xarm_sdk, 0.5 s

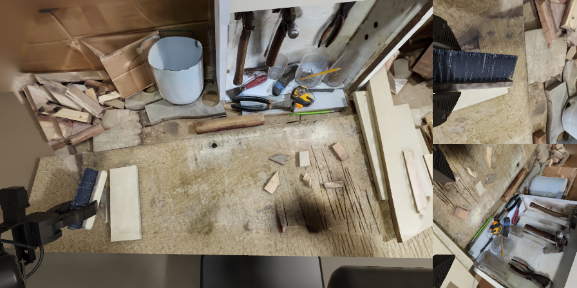R 289 -347 278, 67 52 -53, 70 -67 23, 99. L 253 587 125, 48 -22 -85, -6 -97 22, 59. Camera 159 202 864, 36 1 -93, 2 -100 -1
right.set_servo_cartesian([288.7, -346.9, 277.6, 156.0, -54.8, 66.3])
right.set_gripper_position(783)
left.set_servo_cartesian([252.6, 587.0, 125.4, 165.6, -28.9, 3.5])
left.set_gripper_position(462)

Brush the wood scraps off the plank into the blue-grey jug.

right.set_servo_cartesian([304.4, -240.6, 302.9, 139.4, -47.1, 103.3])
right.set_gripper_position(713)
left.set_servo_cartesian([282.5, 440.4, 173.5, 151.3, -27.8, -6.9])
left.set_gripper_position(140)
